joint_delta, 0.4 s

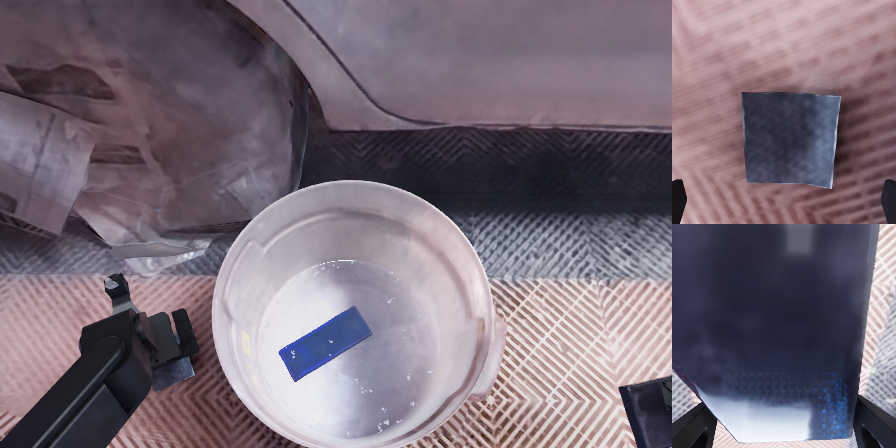R joints -71 70 98 -84 -20 57 28, 357 -472 294, 8 -9 -99, 100 4 8, 69. L joints 27 -14 -43 56 52 46 -54, 437 216 69, 10 5 -99, 42 -91 -1, 99. Camera 273 -62 896, 42 1 -91, 2 -100 0

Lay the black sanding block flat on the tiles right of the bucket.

R616368552664543398501482 L500500500500500500500501
